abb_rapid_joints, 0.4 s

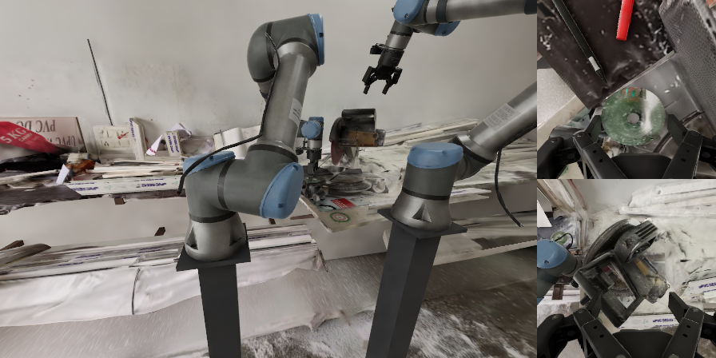R joints -72 -53 -113 -77 82 15, 368 -373 418, 46 -1 -89, -1 -100 0, 87. L joints -123 -127 -92 -51 90 -88, 484 -160 3, 1 0 -100, 82 -58 0, 87. Camera -453 258 312, 94 -18 -29, -19 -98 -1
T_ROB_R: MoveAbsJ [-72.2,-53.2,-112.6,-77.5,81.7,15.3], vmax, fine, tool0;
T_ROB_R: g_MoveTo 87.4;
T_ROB_L: MoveAbsJ [-122.7,-126.8,-91.9,-51.3,90.4,-88.4], vmax, fine, tool0;
T_ROB_L: g_MoveTo 87.3;

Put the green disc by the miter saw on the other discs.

T_ROB_R: g_MoveTo 87.5;
T_ROB_L: MoveAbsJ [-122.7,-127.2,-92.0,-50.9,90.5,-88.4], vmax, fine, tool0;
T_ROB_L: g_MoveTo 87.6;
